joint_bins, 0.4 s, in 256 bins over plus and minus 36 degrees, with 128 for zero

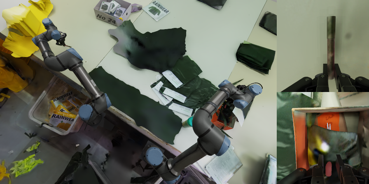R joints -107 -137 -56 -77 90 -23, 717 -665 109, 0 0 -100, 8 -100 0, 23. L joints -23 -148 -45 -78 90 144, 455 1026 48, 0 -1 -100, -98 -21 0, 12. Camera 14 -164 1334, 29 17 -94, 52 -86 0

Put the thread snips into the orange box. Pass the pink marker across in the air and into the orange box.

128 130 134 120 128 128 130 128 128 128 128 128 128 0
